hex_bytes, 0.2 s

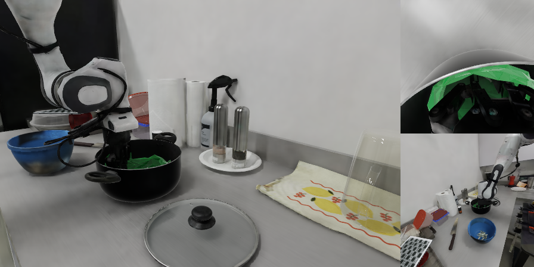R -233 346 685, 0 100 5, 10 -5 99, 34. Camera 368, 1 29 96, 100 -2 0

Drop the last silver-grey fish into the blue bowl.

8047FC82F8008008009D9
